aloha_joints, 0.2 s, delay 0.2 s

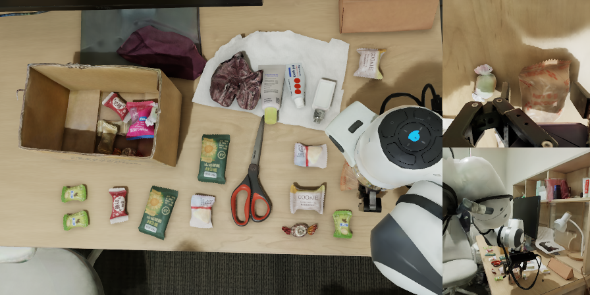R joints -65 57 64 -121 -70 127 -36, 547 -7 14, 0 1 -100, -98 19 0, 70. Camera 469 132 868, 19 12 -97, -14 -98 -15
[-1.135, 1.002, 1.119, -2.116, -1.221, 2.219, -0.626, 0.79]

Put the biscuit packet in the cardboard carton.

[-1.136, 0.997, 1.120, -2.121, -1.221, 2.216, -0.624, 0.51]
